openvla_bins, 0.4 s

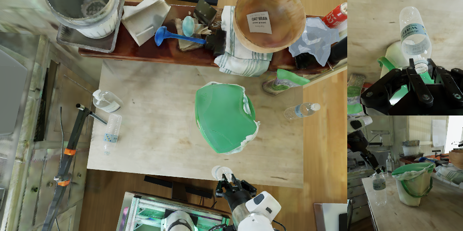R 198 226 722, -4 -31 95, -100 0 -5, 28. Camera 995, 0 -14 -99

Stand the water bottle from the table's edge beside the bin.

162 120 138 128 130 140 1
